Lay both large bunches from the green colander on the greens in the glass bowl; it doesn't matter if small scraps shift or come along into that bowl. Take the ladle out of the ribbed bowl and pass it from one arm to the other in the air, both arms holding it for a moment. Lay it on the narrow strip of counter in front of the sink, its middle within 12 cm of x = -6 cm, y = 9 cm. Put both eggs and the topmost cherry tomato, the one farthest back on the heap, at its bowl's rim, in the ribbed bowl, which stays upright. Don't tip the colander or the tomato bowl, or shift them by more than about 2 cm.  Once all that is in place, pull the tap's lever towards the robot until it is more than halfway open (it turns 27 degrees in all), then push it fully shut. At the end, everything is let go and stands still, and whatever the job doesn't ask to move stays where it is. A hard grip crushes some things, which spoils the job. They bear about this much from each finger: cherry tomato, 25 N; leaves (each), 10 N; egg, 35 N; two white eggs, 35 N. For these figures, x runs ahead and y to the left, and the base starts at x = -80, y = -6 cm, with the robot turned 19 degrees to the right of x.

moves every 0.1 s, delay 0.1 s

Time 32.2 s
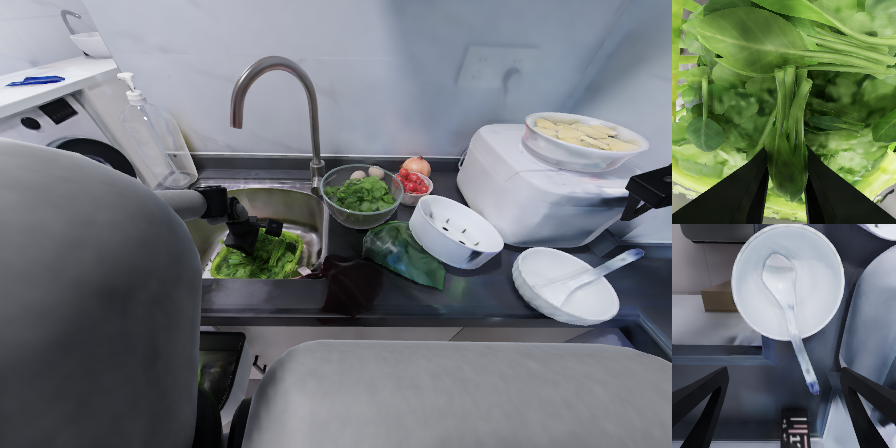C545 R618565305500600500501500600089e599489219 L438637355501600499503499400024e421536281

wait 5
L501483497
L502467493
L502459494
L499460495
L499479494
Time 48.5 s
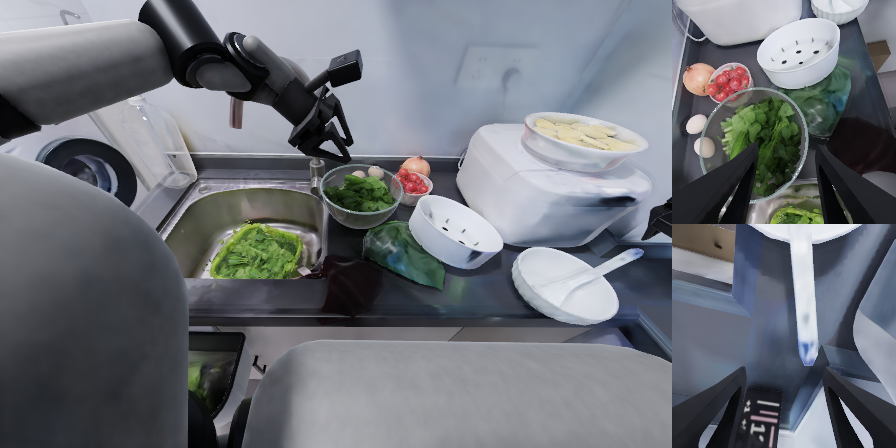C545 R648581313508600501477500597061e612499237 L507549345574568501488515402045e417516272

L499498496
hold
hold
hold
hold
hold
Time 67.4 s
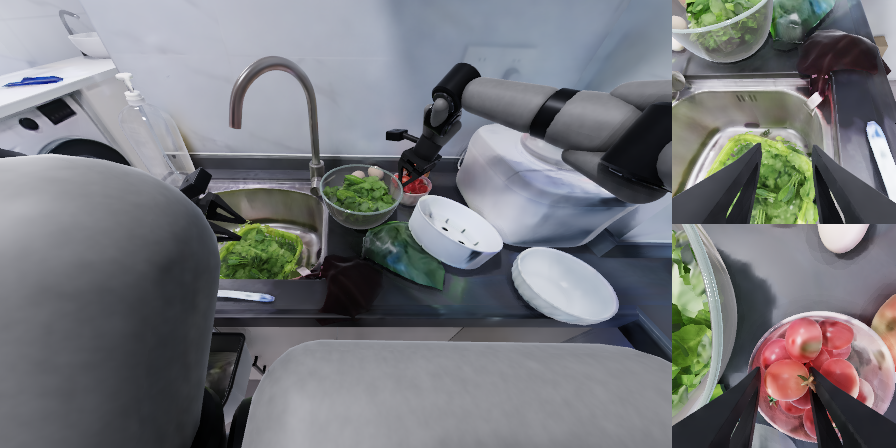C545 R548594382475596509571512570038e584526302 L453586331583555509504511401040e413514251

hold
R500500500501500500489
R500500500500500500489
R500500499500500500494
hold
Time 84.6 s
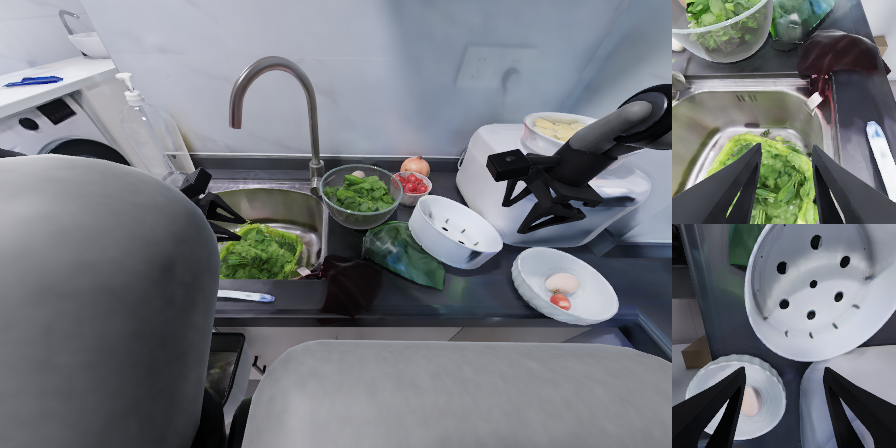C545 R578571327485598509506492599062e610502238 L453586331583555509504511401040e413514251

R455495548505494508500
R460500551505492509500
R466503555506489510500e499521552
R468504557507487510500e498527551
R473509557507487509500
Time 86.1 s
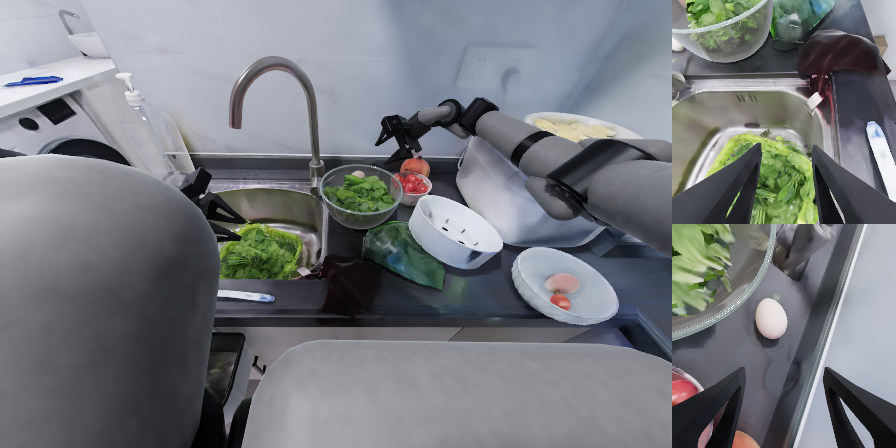C545 R532585405437575519465451580062e578541307 L453586331583555509504511401040e413514251

R476525501495499502500
R479523498496499501500
R482520498
R491512498
R495505497
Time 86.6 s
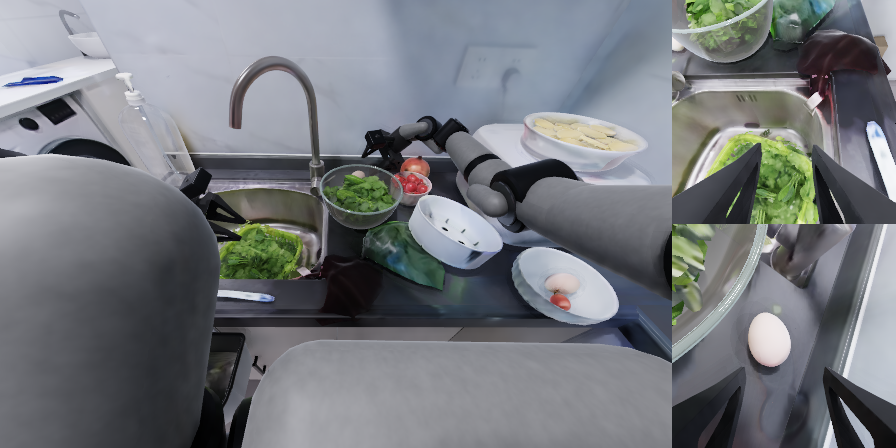C545 R524595407436575515466454582062e566549312 L453586331583555509504511401040e413514251

R499500498
R499499498
hold
hold
hold
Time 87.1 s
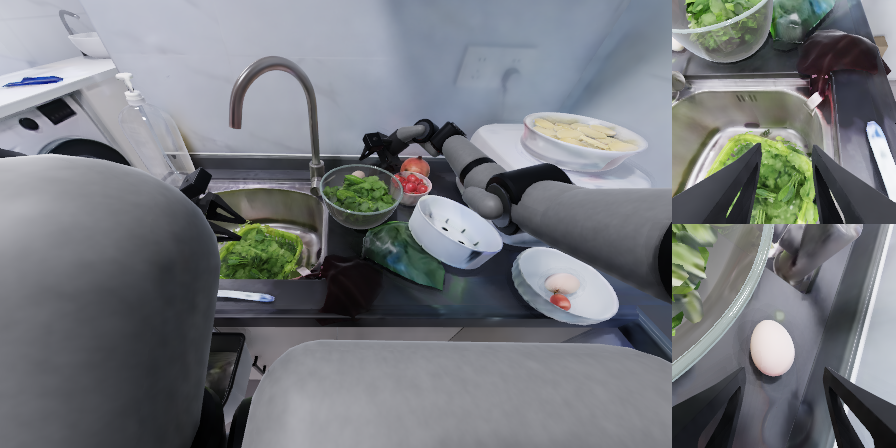C545 R522596406435575514465454582062e565550312 L453586331583555509504511401040e413514251

hold
R496506501
R491513501
R487518497
R486520495
R490513497
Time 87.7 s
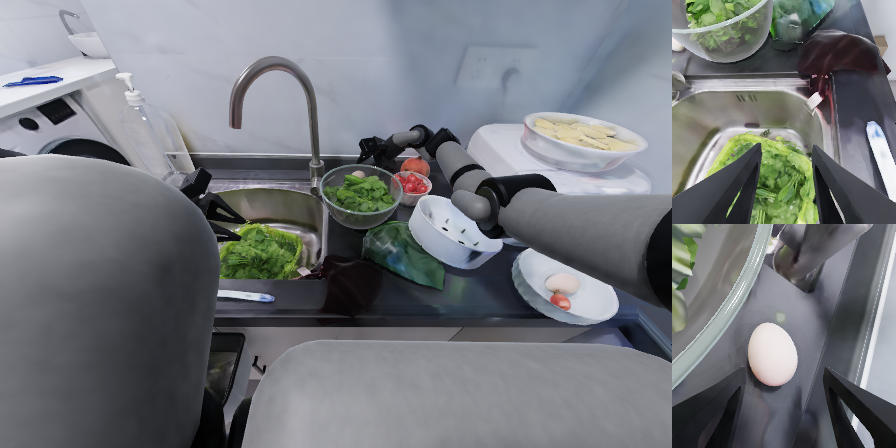C545 R520600406435575515465454582062e562553312 L453586331583555509504511401040e413514251

R492511499e487506499 Le500499501
R493509499e486503499 Le499497503
R488506495 L501498500
R491505496499498500475 L501498499
R496502499500500500475
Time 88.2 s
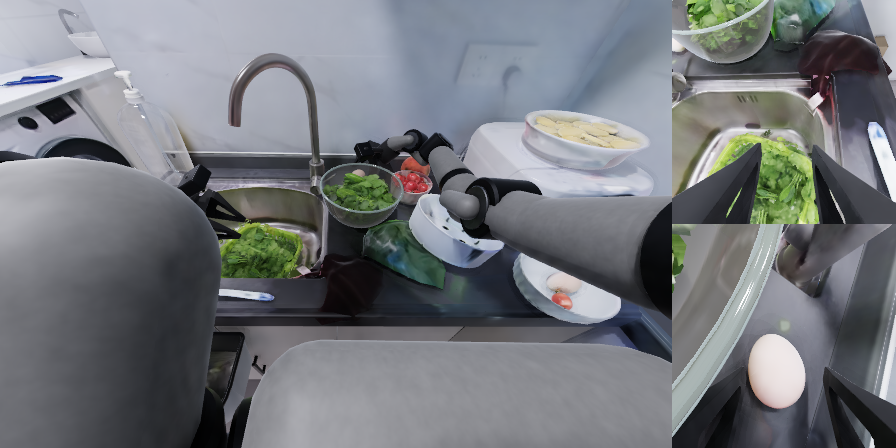C546 R516601406435575514465454582056e558553311 L452583331583555509504511401040e413512251

R498501499500500500487
R500502499500500500495
R500500500500500500495
R499500500500500500495
R500500500500500500505
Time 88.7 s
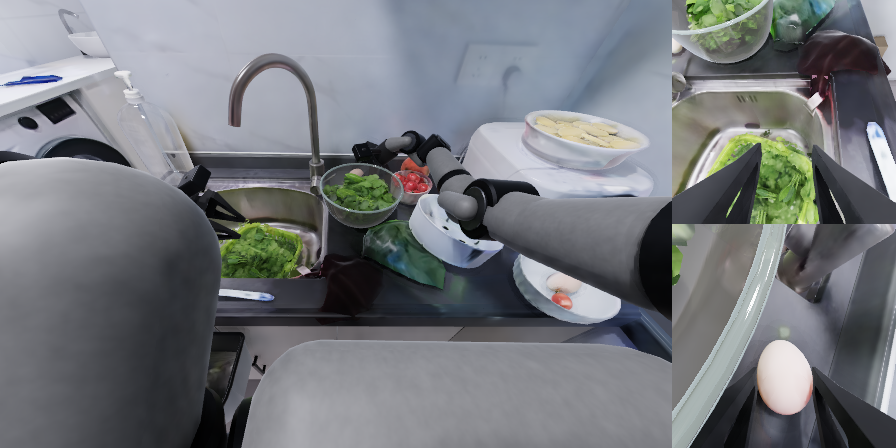C546 R515602405435575514465454581042e557553311 L452583331583555509504511401040e413512250

hold
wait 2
R506492500
R511485501
R515479503
R514473505
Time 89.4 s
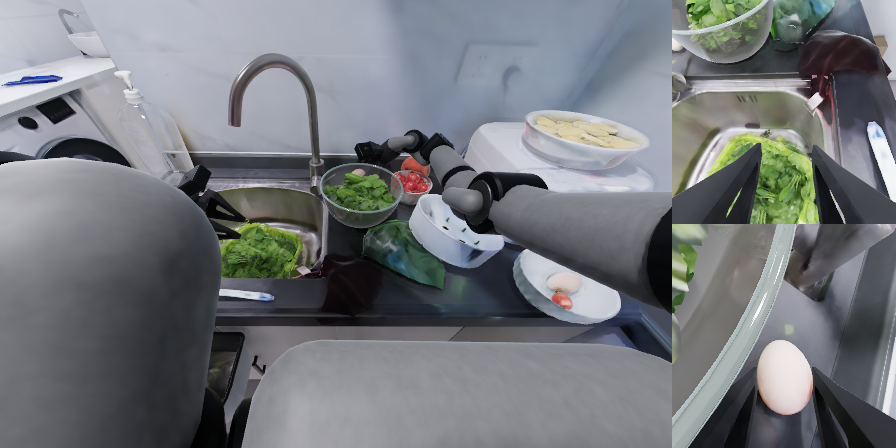C546 R518600405435575512465456582042e559549312 L452583331583555509504511401040e413512251

R514473502501500500500
R516473500499501499500
R519473496497502499500
R520471493496502499500
R516475495497501499500
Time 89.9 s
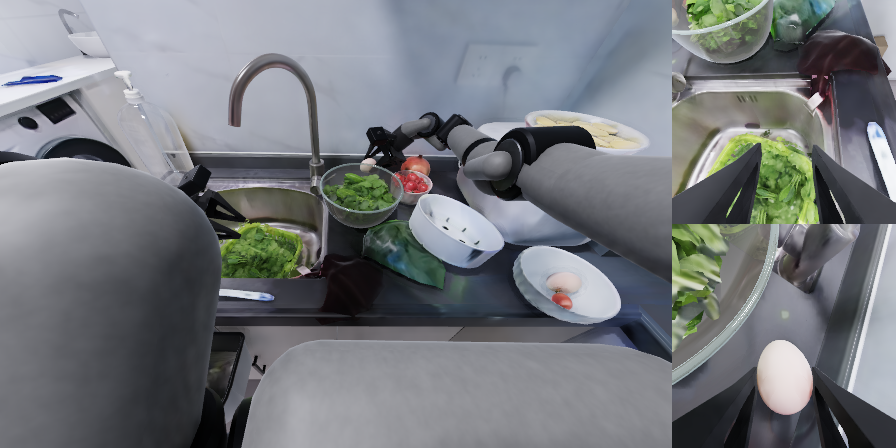C546 R525590403436576511466459585042e561535313 L452583331583555509504511401040e413512251

R511480498499501500500
R507486497498501500500
R508488497498501500500
R505488500
R503492501
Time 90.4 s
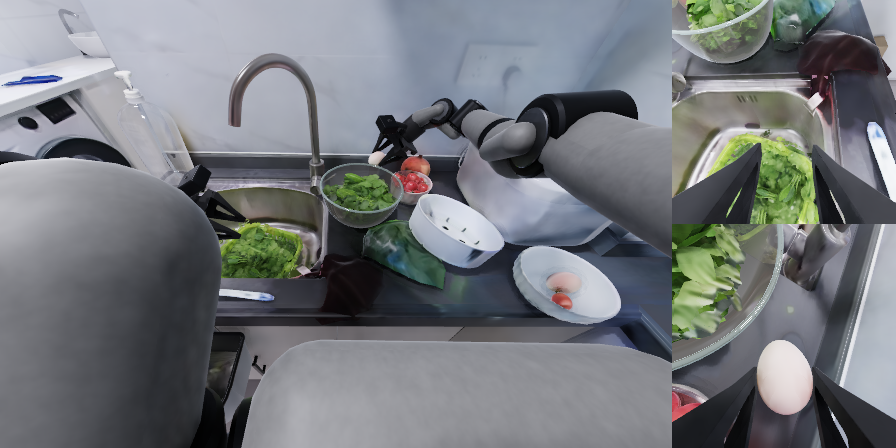C546 R530584401437577509467463586042e562526312 L452583331583555509504511401040e413512251

R500496500
R500497500
R500496500
R500496500
R500497500
R501498500
hold
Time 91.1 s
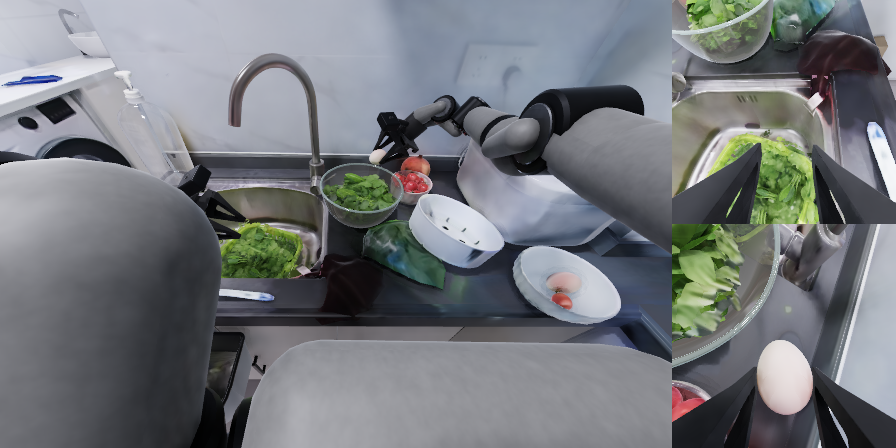C546 R530583401437577509467462587042e562525311 L452583331583555509504511401040e413512251

hold
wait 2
R502498502e501500500
R508494507501502499500e503502500
R516491513503504498500e506504500
R520490515504505498500e510507499
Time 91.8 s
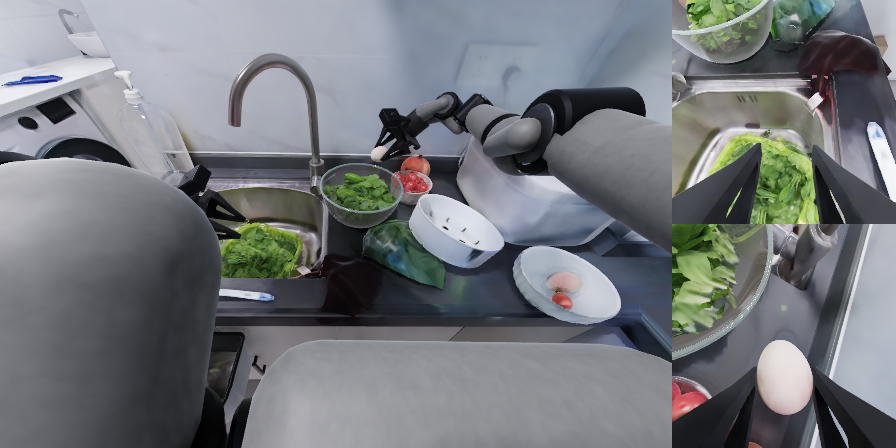C546 R532580403436576511469461587042e563526311 L452583331583555509504511401040e413512251

R520490513503504498500e513510499
R513493509502502499500e515513498
R505497503e516514497
R498505496499499500500e516513496
R493509492498497501500e514514496
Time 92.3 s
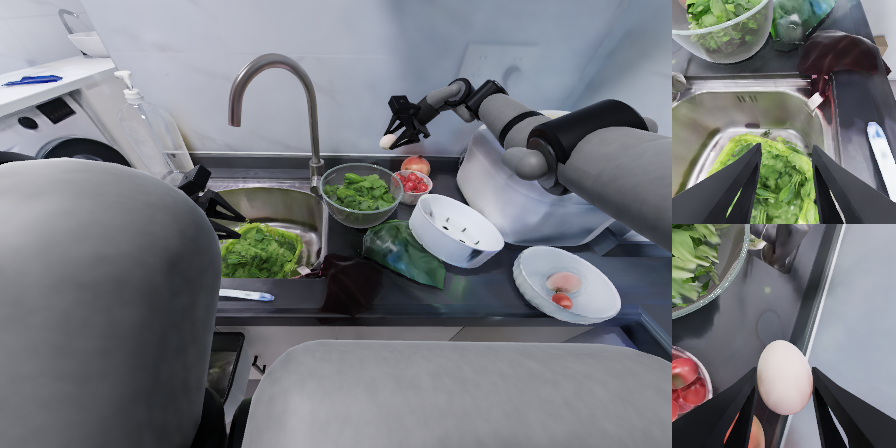C546 R537575407438577516471458586042e569531310 L452583331583555509504511401040e413512251

R490512489496497501500e512513497
R490515486495497500500e510510497
R493513489496498500500e506506498
R499507496e503503499
R501504499
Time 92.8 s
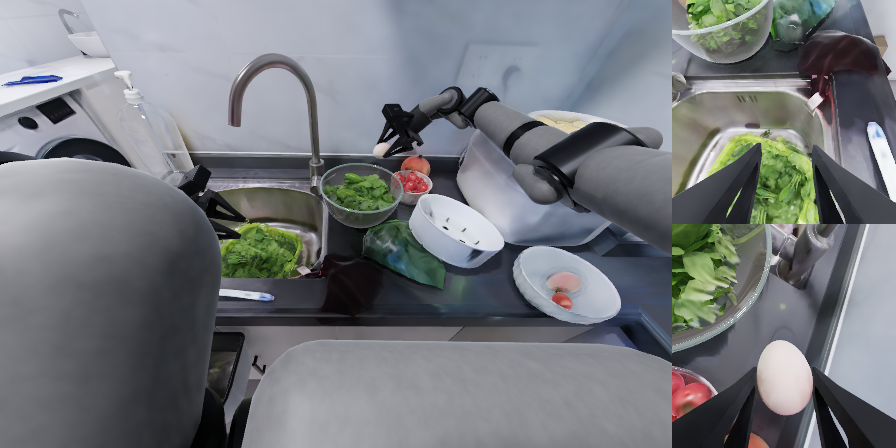C546 R533578403436576510468462587042e574535309 L452583331583555509504511401040e413512251

R499503500
R498502500
R498503500
R498503500
R498503500
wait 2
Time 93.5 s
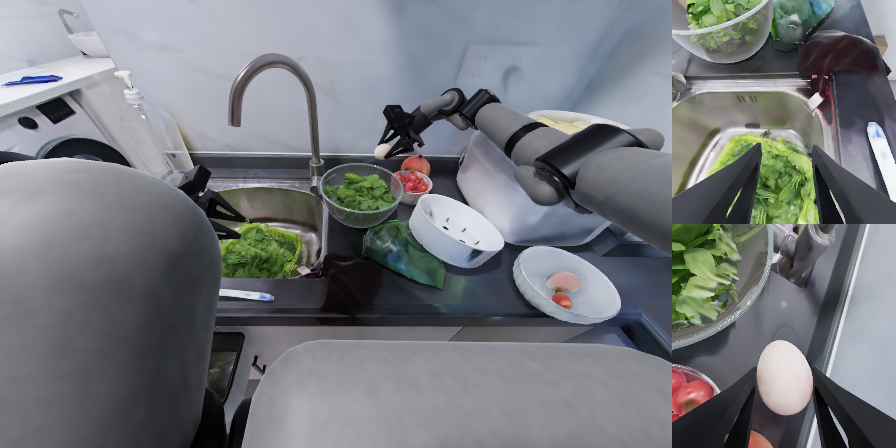C546 R533579402436576510468462587042e575535309 L452583331583555509504511401040e413512251

hold
hold
R503495493500501499500
R507491486499503497500
R515485485499505496500
R520478490500506497500
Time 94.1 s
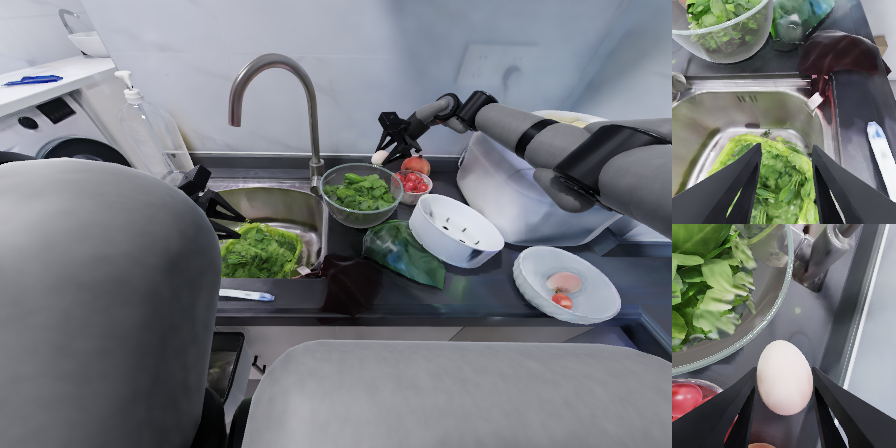C546 R532581397438578508468466588042e580532305 L452583331583555509504511401040e413512251

R525474472499509493500
R529473453496512490500
R537470446497513489500
R542471449498516489500
R539479445497515489500
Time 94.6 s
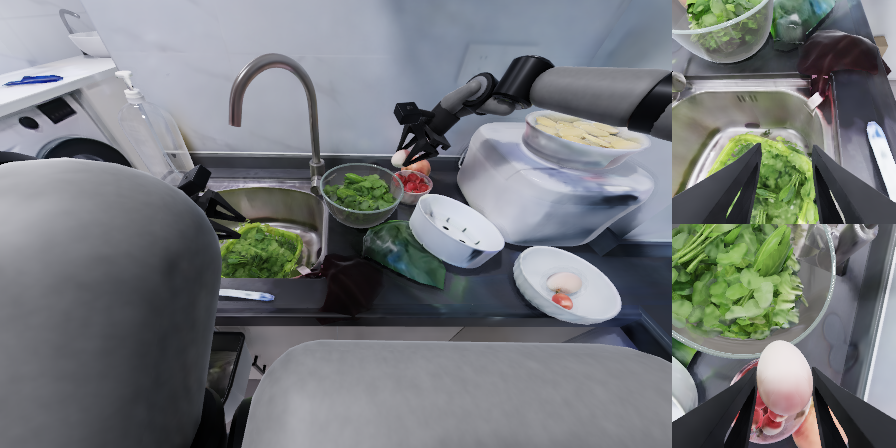C546 R543571377452587513480474595042e599515286 L452583331583555509504511401040e413512251

R534489440496514489500
R533490440496514490500
R533487442497514490500
R537489445497513491500
R537493444497511493500
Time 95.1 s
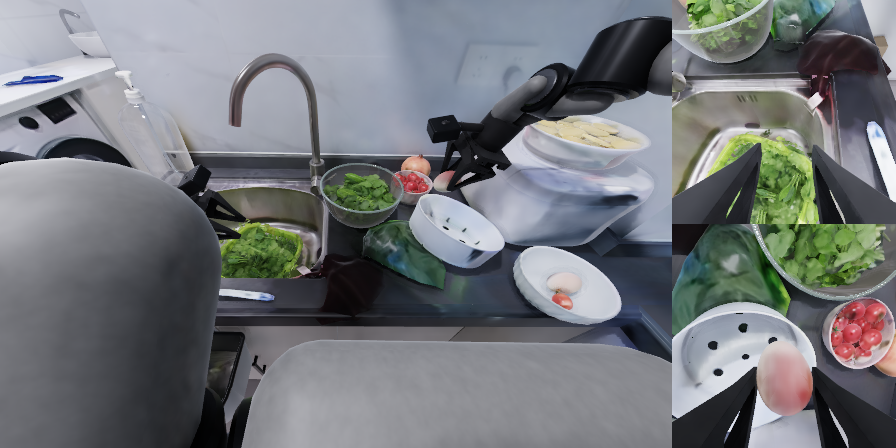C546 R559568346473595515499485599042e607500258 L452583331583555509504511401040e413512251

R543499446496510495500
R547502448496509497500
R551507454496507499500
R553510458497504501500
R548517463497503503500
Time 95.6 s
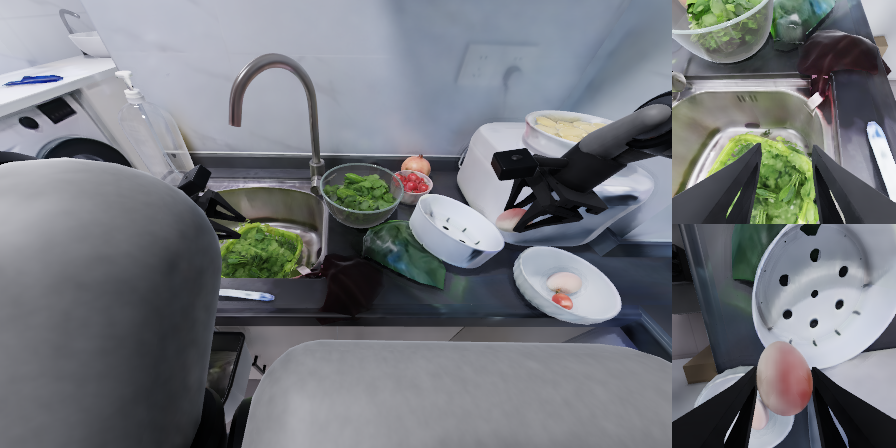C546 R581571320480597511512491599042e609500230 L452583331583555509504511401040e413512251

R545522468497504503500
R535530478497504503500
R522537484496503503500
R512538493497502502500
R506536498497501502500
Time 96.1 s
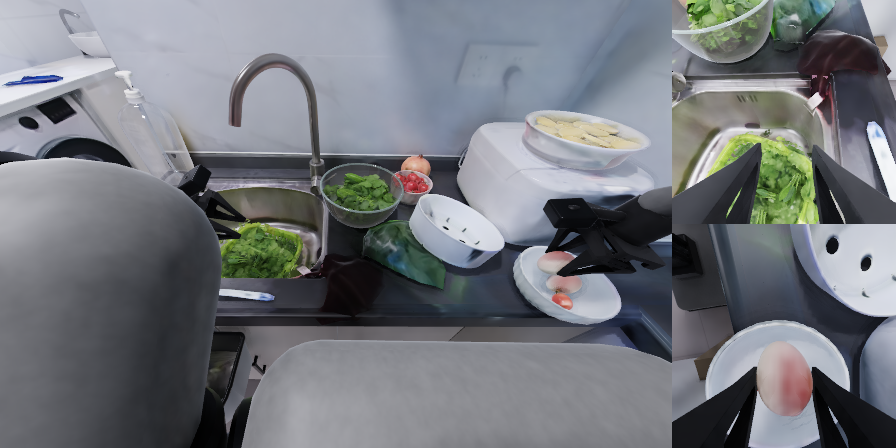C546 R598585309476597508518496598042e608504219 L452583331583555509504511401040e413512251

R503534500
R502532499498500502500
R500518499
R500506499
hold
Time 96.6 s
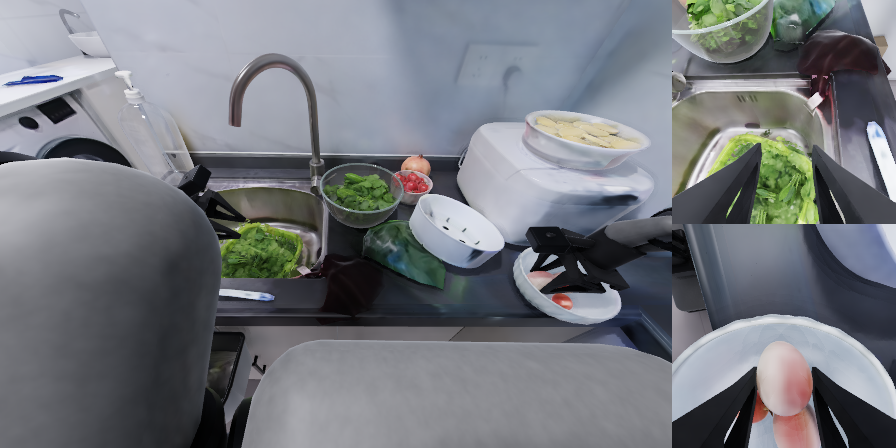C546 R600599309475597506518499598042e610504228 L452583331583555509504511401040e413512251

hold
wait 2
R500499500500500500514 L507498515502499500477
R499499500500500500510 L514497531504498500477
R501484499499500498505 L525495547508497499488
R502469499499501496500 L529496552508497500500
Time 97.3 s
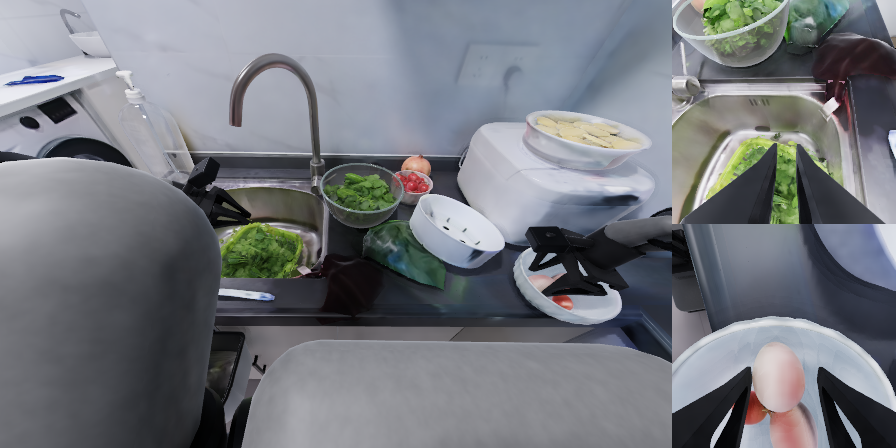C546 R600598309475597505518499598052e610504227 L456582339583554514507515401015e412515254

R505451497498500494500 L529495555508497500500
R510439497499500492500 L529494556509497500500
R518442487500500491500 L530495556509497499500
R523451475499501491500 L532495555508497499500
R523464475499502493500 L536502551506498499500
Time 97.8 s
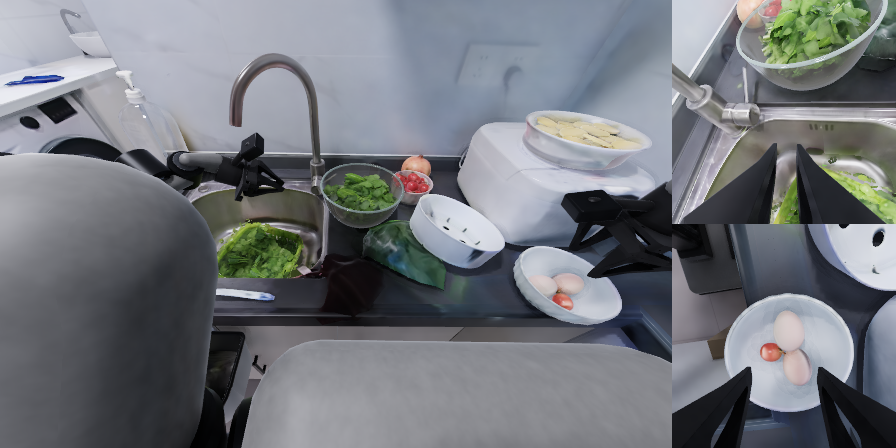C546 R604576304485599501517501598052e606504215 L470581367581552527513528405015e414528270

R517473481500501495500 L540508546505499500500
R509486489 L538512533
R503494496 L533512522
R501497499 L523509513
R500497499 L514507509
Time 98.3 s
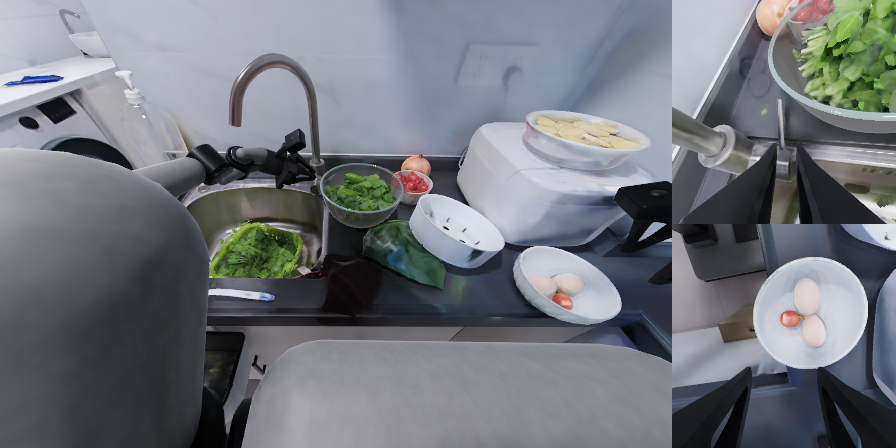C546 R609568297490600501519501598052e603507206 L487586383582550530514533407015e421541284

R500497499 L507503505
R501497499 L501502503
R501497500
R500498500 L499501502
L499501502
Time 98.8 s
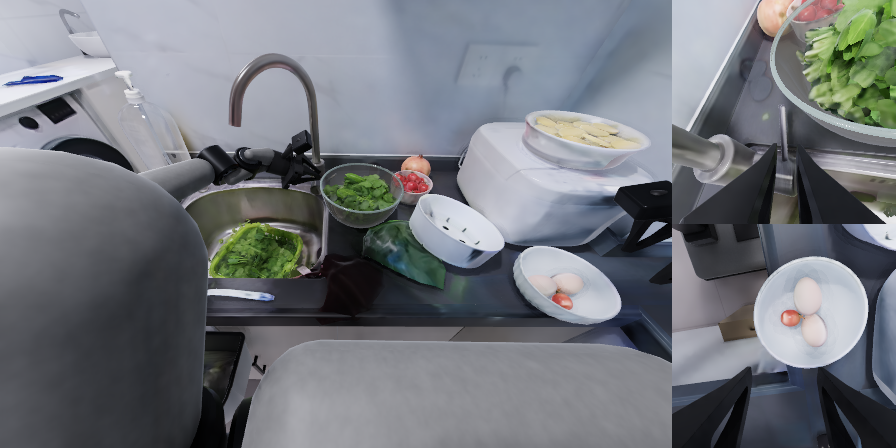C546 R609567297491600500519501598052e603507206 L489587385581550530515533407015e423543286

hold
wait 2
L506503503
L512507506
L517508507
L517508507
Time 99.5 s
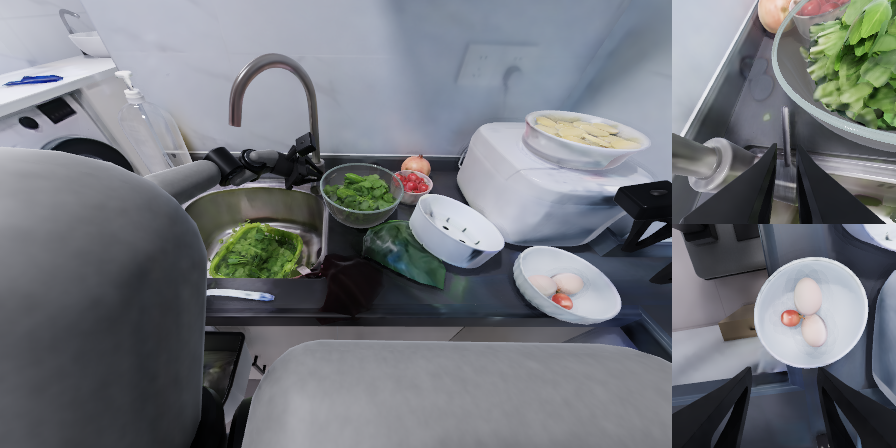C546 R609567297491600500519501598052e603507206 L492590387581550531515534407015e425545288

L515507507
L515507507
L509503500501501499500
L503500494502502499500
L497501491504505500500
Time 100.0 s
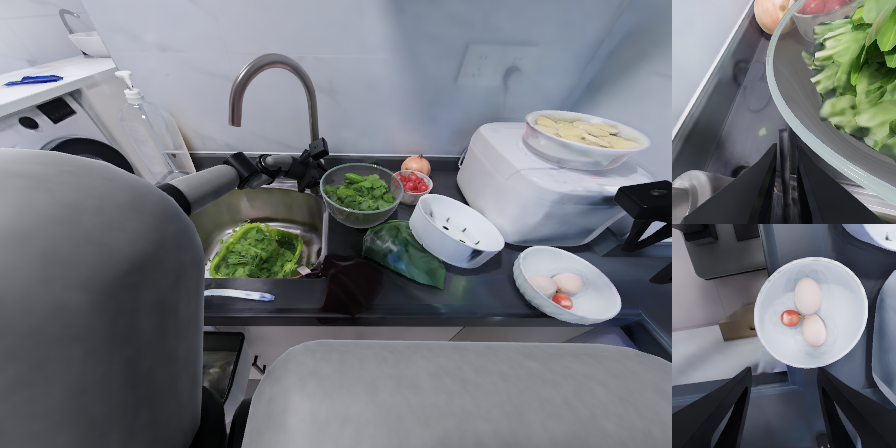C546 R609567297491600500519501598052e603507206 L498594389581549531515534407015e429549292

L496501490505507500500
L497503490505508500500
L496504490505508501500
L495504490504508501500
L495505490504508500500
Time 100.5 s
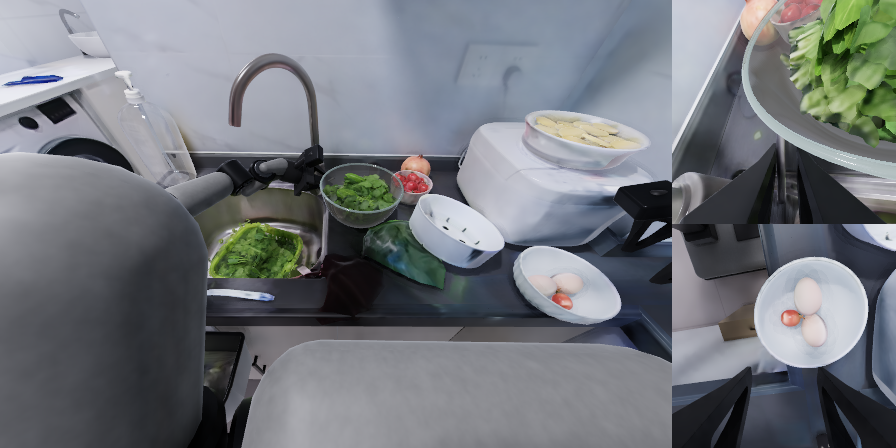C546 R609567297491600500519501598052e603507206 L497594385585546527505543410016e427550290

L496504494502504500500
L498503497
L501501497
L501501498
L500501498
L500501498
L501501498
L501501498
L501501498
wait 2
L503499503499499500500
L504497508498498500500
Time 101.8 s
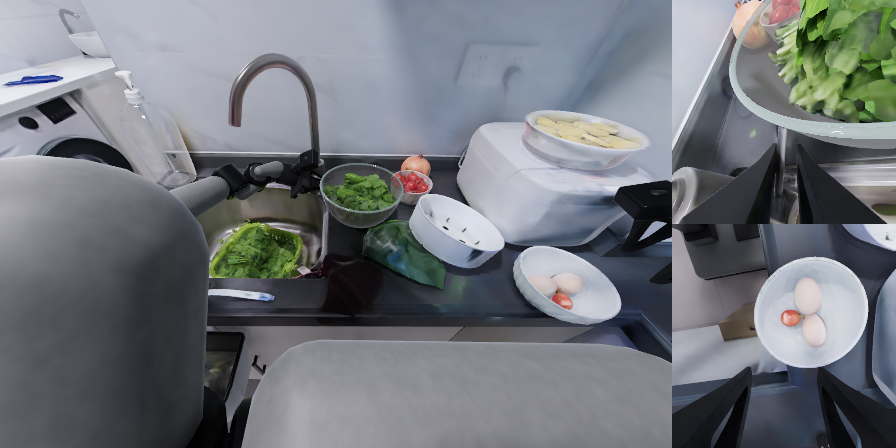C546 R609567297491600500519501598052e603507206 L495595384586545524501546411016e427551290

L504495512496495500500
L506492514495493500500
L505488515496492499500
L504486515497492498500
L504487513498494498500
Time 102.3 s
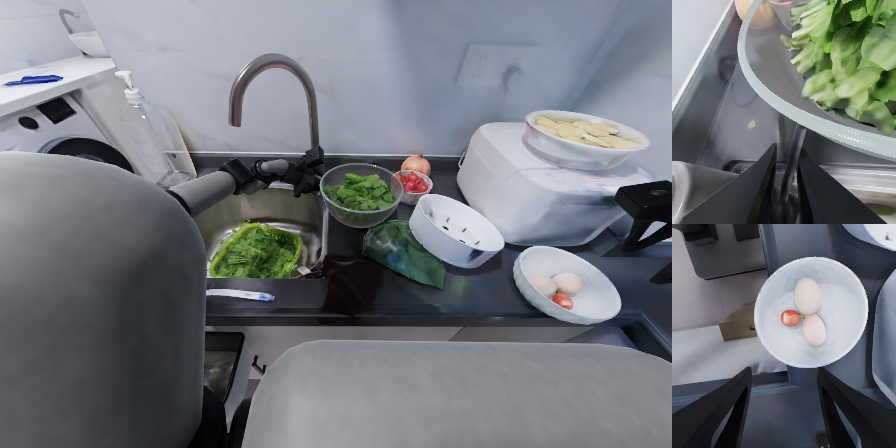C546 R609567297491600500519501598052e603507206 L497597388582551526508536407016e429550292

L502488512500495498500
L502488512500496498500
L502489513500496498500
L501489511501497499500
L500490507501498499500
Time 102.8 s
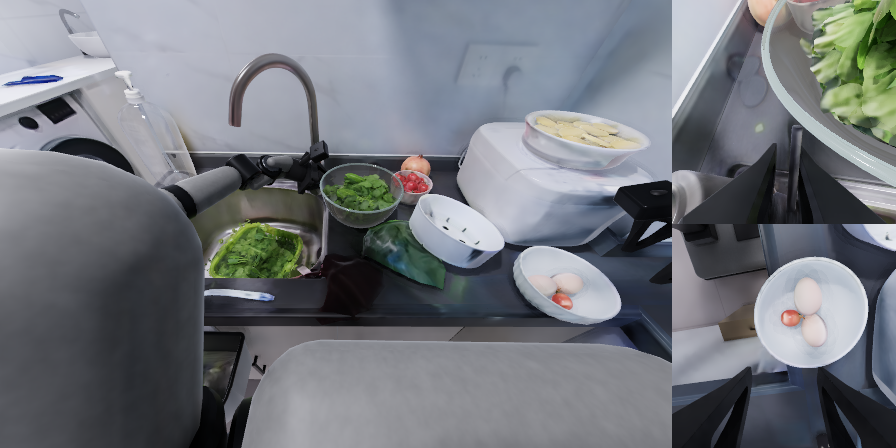C546 R609567297491600500519501598052e603507206 L498596390581551528512532406016e430550293

L498490506502498499500
L498489507502498498500
L498489507502498498500
L499490506502498498500
L498491506
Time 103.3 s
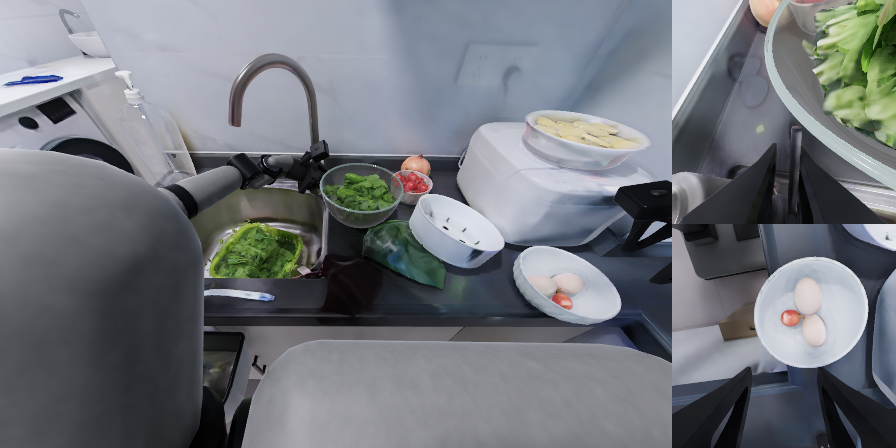C546 R609567297491600500519501598052e603507206 L499596391581551528513532406016e431550293

L499492505
L499493504
L498493504
L498494503
L499496502
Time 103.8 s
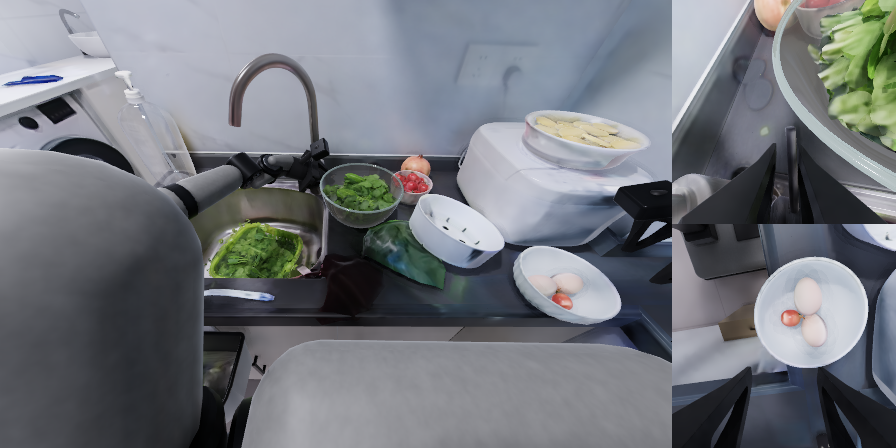C546 R609567297491600500519501598052e603507206 L499595391581550529514532406016e431550293

L500496502
L498493498
L496491494501499500500
L488488490
L482489488
L500500500500500500500 B500500500
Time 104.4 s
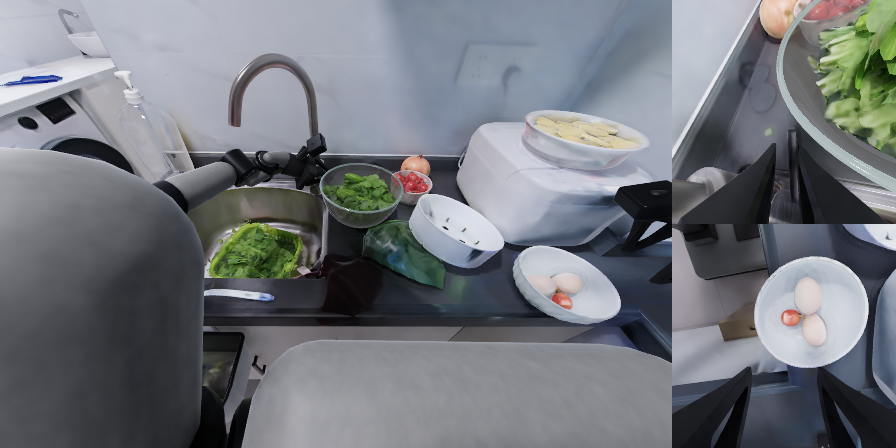C546 R609567297491600500519501598052e603507206 L497591390582549531516533407017e428547292

L500500500
L508507494
L506512489497503501500
L504514491497502501500
L504514490497502501500
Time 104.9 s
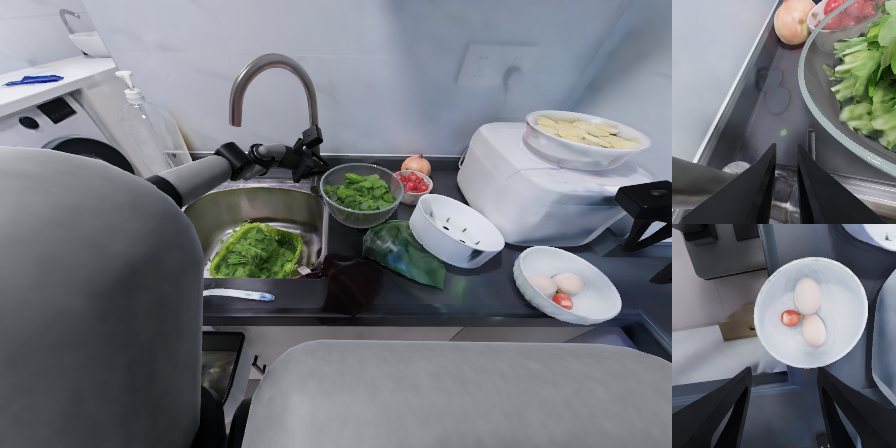C546 R609567297491600500519501598052e603507206 L495586392581547535518536409016e427546291

L498511485496503501500
L492509480496503502500
L484502481496502502500
L484500481496503502500
L486500481496503502500
L487499482497502501500
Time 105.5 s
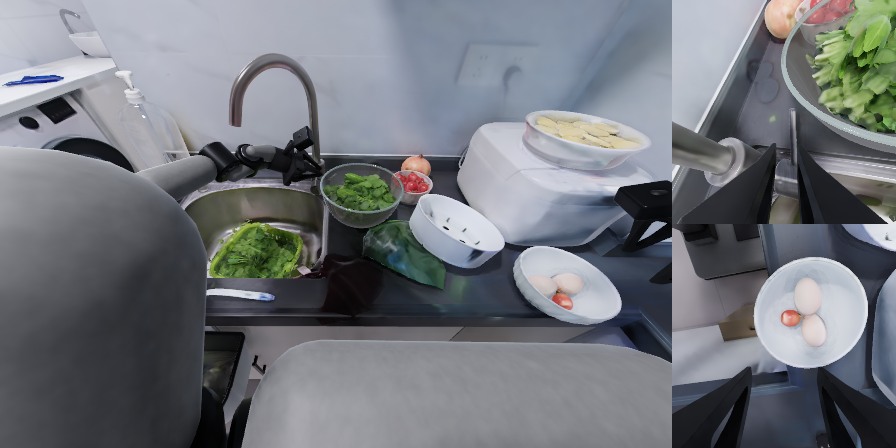C546 R609567297491600500519501598052e603507206 L489585387581549532516533407016e423542287

L493503487497502501500
L498506492497502501500
L502507494498502500500
L504506494
L504506494
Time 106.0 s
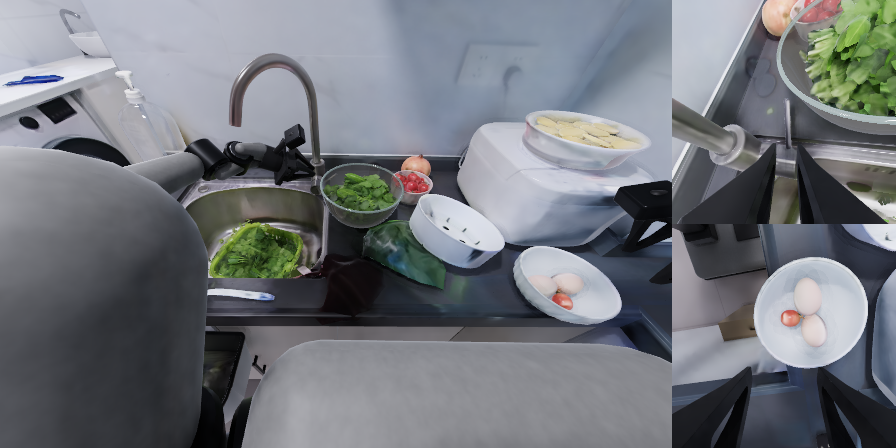C546 R609567297491600500519501598052e603507206 L486584384580550531515533407016e421540284

L503507494
L502506495
L501503497
L501502498
hold
